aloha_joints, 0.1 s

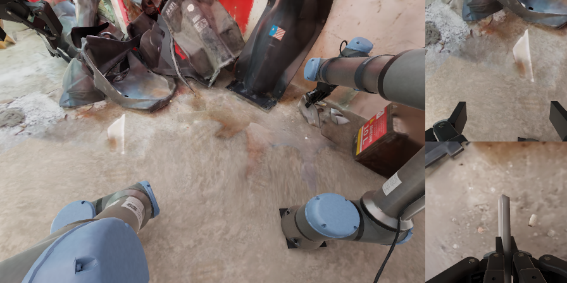R joints -97 -105 -108 -55 99 -24, 530 -510 99, 4 14 -99, 28 -95 -13, 7. L joints -67 -60 -90 -99 99 21, 324 388 513, 25 27 -93, 10 -96 -25, 87. Camera -110 6 749, 56 -5 -83, -4 -100 3
[-1.161, -1.050, -1.575, -1.734, 1.720, 0.360, 0.99, -1.699, -1.839, -1.881, -0.968, 1.726, -0.414, 0.08]

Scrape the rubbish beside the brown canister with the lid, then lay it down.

[-1.161, -1.050, -1.575, -1.734, 1.720, 0.360, 1.00, -1.676, -1.744, -2.065, -0.828, 1.915, -0.219, 0.00]
